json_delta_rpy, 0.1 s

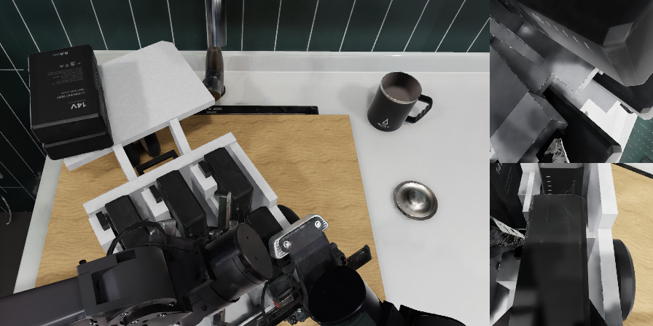R 188 -110 184, 68 41 -61, 51 -86 1, 37. L 214 -51 190, 58 -35 -74, 77 -6 63, 0. Camera 7 -26 753, 51 -5 -86, -3 -100 4

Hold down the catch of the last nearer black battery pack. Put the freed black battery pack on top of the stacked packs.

{"right": {"position": {"x": -1.1, "y": -1.9, "z": 14.7}, "rotation": {"roll": 0.4, "pitch": -0.6, "yaw": -0.1}, "grip": 0.00}, "left": {"position": {"x": -0.5, "y": 1.4, "z": 4.5}, "rotation": {"roll": 0.3, "pitch": 0.2, "yaw": 0.0}}}
